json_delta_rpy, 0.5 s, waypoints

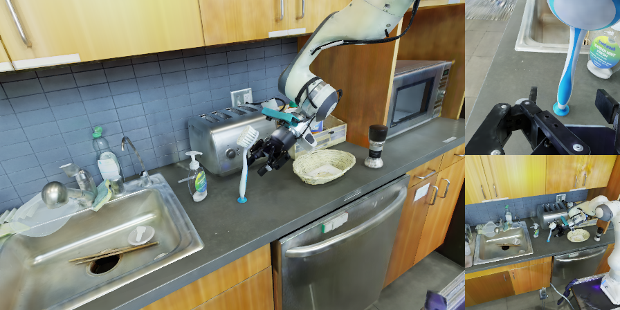R 585 283 105, 1 88 -48, 100 -2 -1, 72. Camera 1 642 479, 81 -41 -42, -49 -86 -11

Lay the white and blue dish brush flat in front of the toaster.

{"arm": {"position": {"x": 4.2, "y": 28.1, "z": -5.6}, "rotation": {"roll": -1.5, "pitch": -0.5, "yaw": -0.6}, "grip": 0.78}}
